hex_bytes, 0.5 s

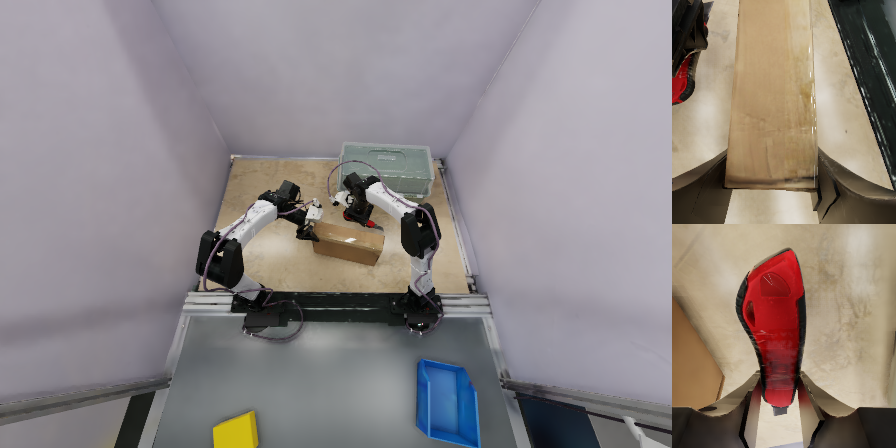R 133 890 491, -6 100 7, 39 -4 92, 33. L -49 812 399, 84 50 -19, -22 -1 -98, 62. Camera 978, 1 88 47, 100 -2 0

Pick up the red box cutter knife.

6A981856B78B8685C8FFF800800800800800800C2E
